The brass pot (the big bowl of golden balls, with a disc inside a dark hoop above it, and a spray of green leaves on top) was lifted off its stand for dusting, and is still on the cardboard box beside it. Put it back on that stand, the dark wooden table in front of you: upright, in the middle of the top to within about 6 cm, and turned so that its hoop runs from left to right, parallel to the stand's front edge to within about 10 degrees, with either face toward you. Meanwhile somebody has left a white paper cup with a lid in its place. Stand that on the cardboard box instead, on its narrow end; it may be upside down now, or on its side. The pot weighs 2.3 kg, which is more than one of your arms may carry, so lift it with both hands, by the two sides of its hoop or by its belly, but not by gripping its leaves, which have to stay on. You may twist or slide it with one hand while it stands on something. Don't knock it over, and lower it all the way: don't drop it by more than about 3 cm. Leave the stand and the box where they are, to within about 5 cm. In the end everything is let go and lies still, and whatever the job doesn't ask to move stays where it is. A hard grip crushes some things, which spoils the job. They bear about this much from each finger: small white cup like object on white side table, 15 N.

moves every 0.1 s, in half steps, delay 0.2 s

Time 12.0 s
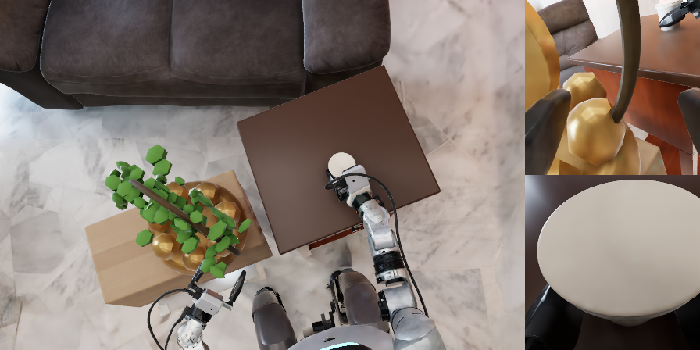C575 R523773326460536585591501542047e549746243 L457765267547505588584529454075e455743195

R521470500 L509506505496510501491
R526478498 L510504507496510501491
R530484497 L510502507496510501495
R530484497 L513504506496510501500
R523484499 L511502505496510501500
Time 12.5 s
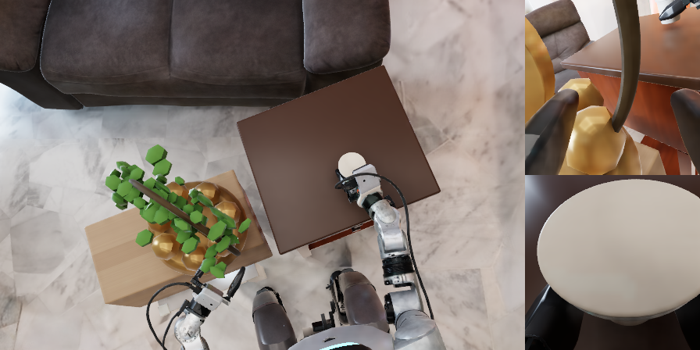C575 R529770325461537584591500542047e552747242 L459765269552507585580530449065e454743198

R523486499 L510502507496510501492
R526488498 L510504507496510501492
R532490498 L510504509496510501500
R532488498 L510504507496510501500
R526488498 L509504505496508501500
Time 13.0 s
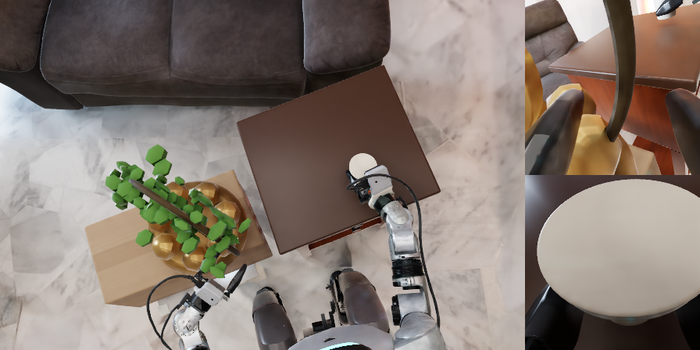C575 R535769324461537584591501542047e556747240 L461765271558509581576530442058e453742200

R528488498 L509504505496508501494
R530486499 L508504507496510501494
R534486498 L508504507496510501500
R533490496 L508504507496510501500
R528490498 L509504505496508501500
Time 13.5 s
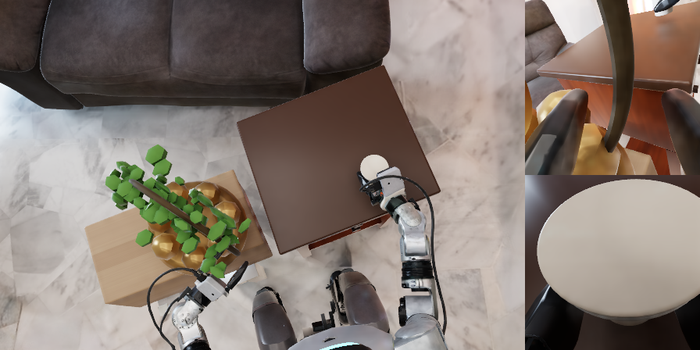C575 R541769323460537584591501542047e559746239 L463765272564511576571529436052e453742203

R530490499 L508504507496506501495
R532490498 L508504507496506501495
R537492497504500501500 L508504507497508501500
R539490497 L511506505497510501500
R532492499 L509506505497508501500
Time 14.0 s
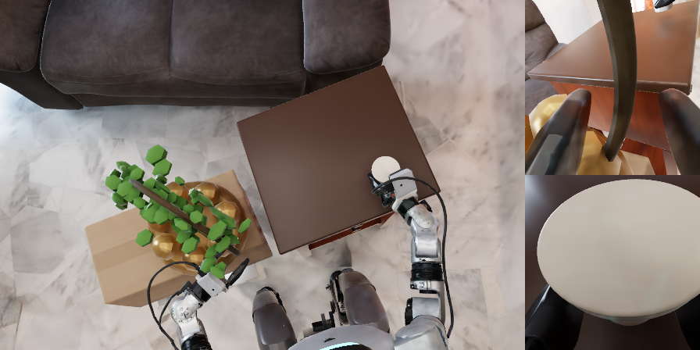C575 R547769322460537584591501542047e562746238 L464765274567513573568528432048e452742206

R530492499 L509504505497506501500
R532492498 L509504505497506501500
R535492496 L511504505497508501500
R532490498504500501500 L511504505496508501500
R528490498 L510504503496506501500
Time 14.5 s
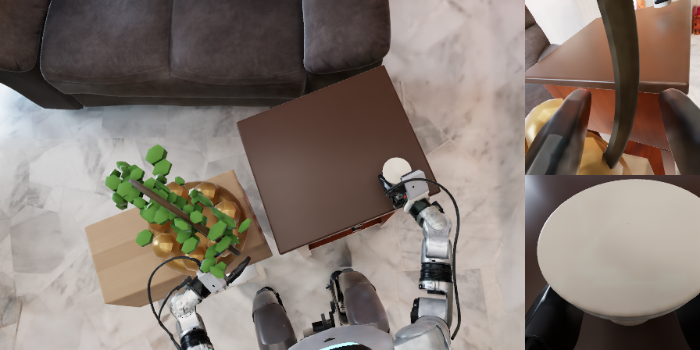C575 R554769321460537584590501543047e565745238 L465766275571514569564529429048e452742209

R527492500 L510504503497506501494
R523496499 L509502505497506501494
R523498499 L507502504
R521496498 L507502504498504499500
R521496500 L507502504500506500500
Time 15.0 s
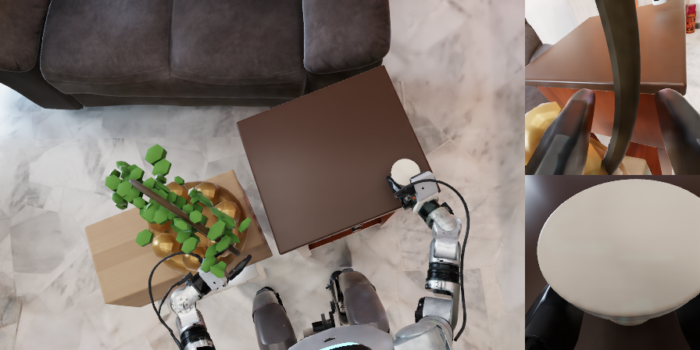C575 R558769320459537584590501543047e567744238 L466766276573516566561528426042e452741211

R521494500 L506502506
R518494502 L505500504
R514492502 L505500504
R512496502 L507498504500504500500
R511496504 L507498504
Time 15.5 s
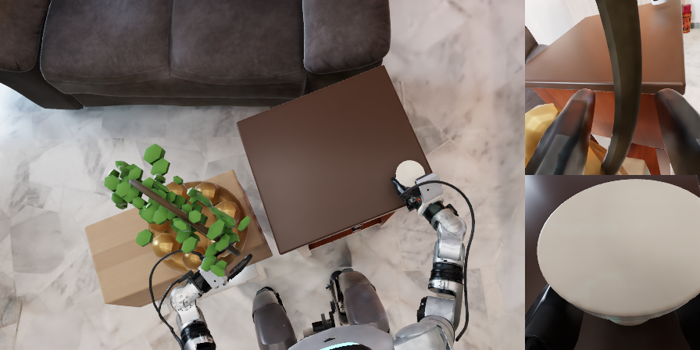C575 R561771319459537584590501543047e568743238 L467767276574517565560527425042e452741213

R513496504 L507500504
R513496504 L507500504498502499500
R514498502 L506500506
R511496504 L506500506
R511496504 L505498506500504500460
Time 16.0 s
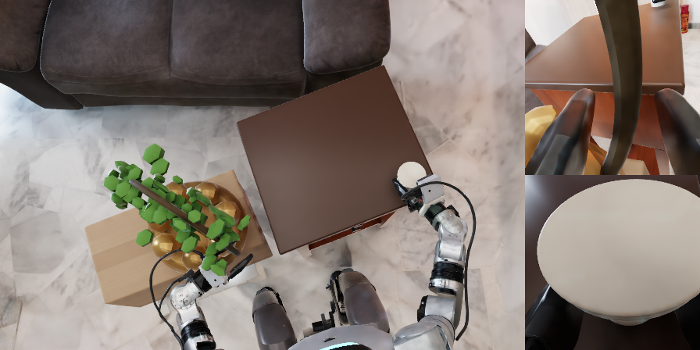C575 R562772319459537584590502543047e568743238 L467767276575517564559527424042e452741213

R509496505 L503498503500502500460
R510498503 L503498503500502500473
R510498503 L506498502500502500485
R508496502 L506498502500502500485
R508496502 L504498501500502500485
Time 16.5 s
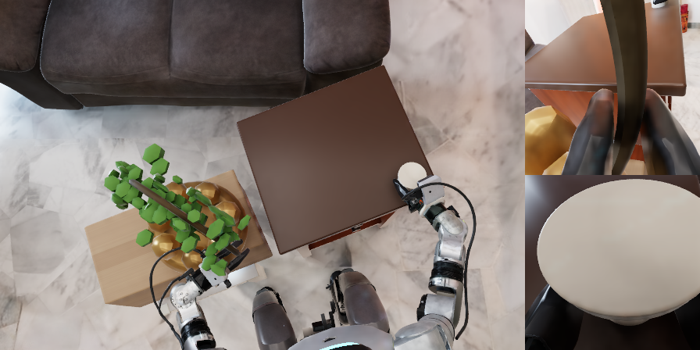C575 R562773319459535584590502543047e568743239 L467767277575517563558527423016e452741214

R508496502 L504498501
R508496502
R508496500
R508496500
R504496501
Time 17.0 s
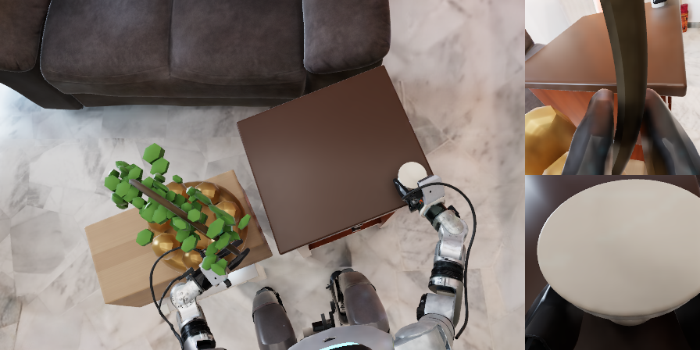C575 R562773319459535584590502543047e568743239 L467767277575518563558527423016e452741214

hold
hold
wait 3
R500500500500500500532
R500500500500500500532
R500500500500500500521
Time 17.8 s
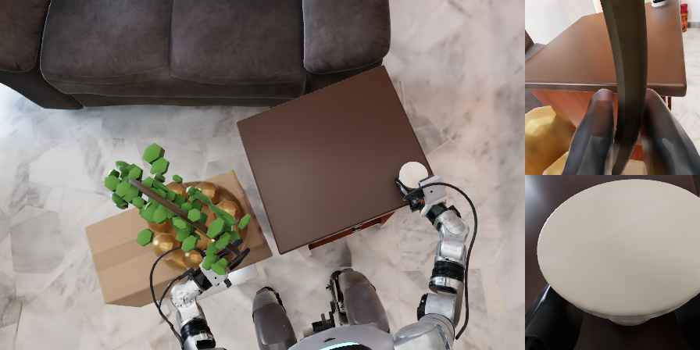C575 R563773319459535584590501543052e568743239 L467767277575518563558526423016e452741214

hold
hold
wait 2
R505498489 L505502504503496503490
R510492480 L508504507505490506490
R512488474 L512506510506486508490
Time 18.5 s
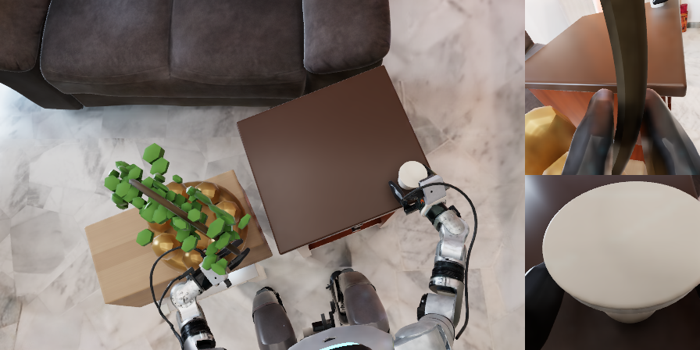C575 R563773319459535585590501543078e568743239 L467767277575518563558527423016e452741214

R507486483 L508506509504488508490
R507486483 L504508508502488507490
R508486480 L502510507502486507490
R511486472 L503510509502484507490
R511484472 L503510509501484509490
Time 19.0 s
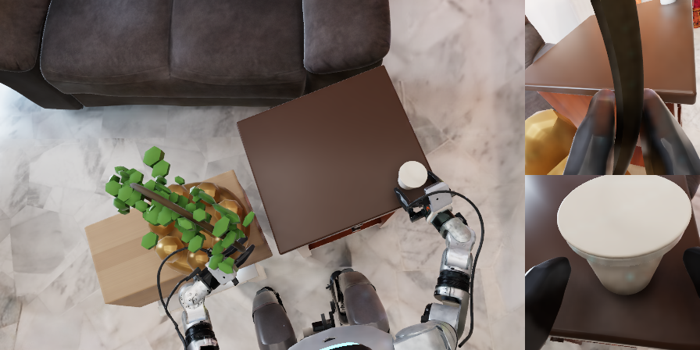C575 R566771314460536584590500543078e570743234 L470767279570517569562531428015e453742210

R508484480 L502510507500488508490
R503486478501498504500 L502510507500488506490
R500488473503496505500 L503510509498484506490
R499488468503494503500 L505508512499482504490
R498488468505494504500 L505510510499482504490
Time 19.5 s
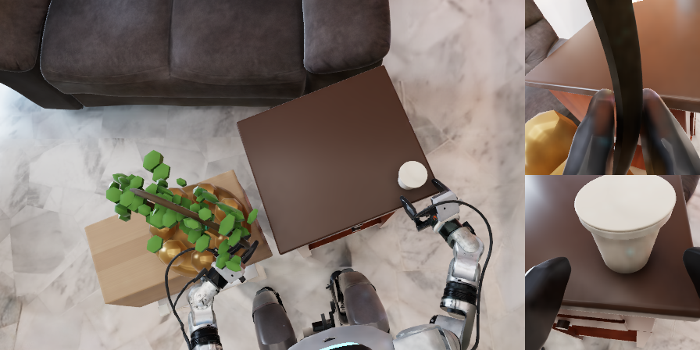C575 R568769308459536584590500544078e572743228 L472767282563518575568534435015e454743208

R496490478505496504500 L502510507499488504490
R490490480505496504500 L502510507498488506490
R484492478503496503500 L502510507496486505490
R479494473503494503500 L504510508496484505490
R477494474505492504500 L503510509497484503490
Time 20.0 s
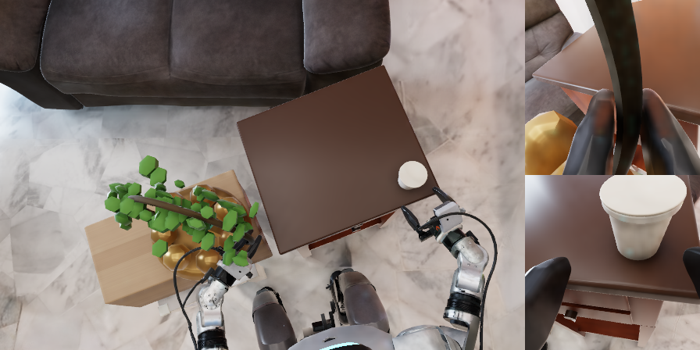C575 R567767303456534583588499547078e572743223 L473767284555518582575534443015e456745206

R477496478503494503500 L504510508499488504490
R474494481503492503500 L502510507498488506490
R470496482503492503500 L504510508498488506490
R468498482503492503500 L504510508496486505490
R466498481503492503500 L503510509496484505490
